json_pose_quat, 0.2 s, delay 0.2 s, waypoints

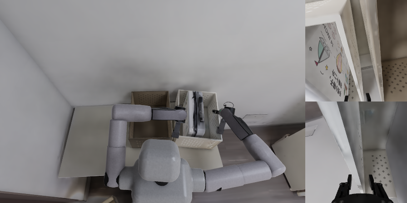R 501 -420 220, 55 -11 -83, 20 98 0, 39. L 461 -128 271, 55 -11 -83, 20 98 0, 40. Camera -115 29 1286, 54 3 -84, 4 -100 -1
{"right": {"position": [0.501, -0.420, 0.220], "rotation": [0.290, 0.095, 0.952, -0.028], "gripper": 0.039}, "left": {"position": [0.461, -0.128, 0.271], "rotation": [0.290, 0.094, 0.952, -0.028], "gripper": 0.040}}

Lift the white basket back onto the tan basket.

{"right": {"position": [0.501, -0.420, 0.219], "rotation": [0.291, 0.093, 0.952, -0.030], "gripper": 0.040}, "left": {"position": [0.462, -0.130, 0.270], "rotation": [0.288, 0.093, 0.953, -0.029]}}
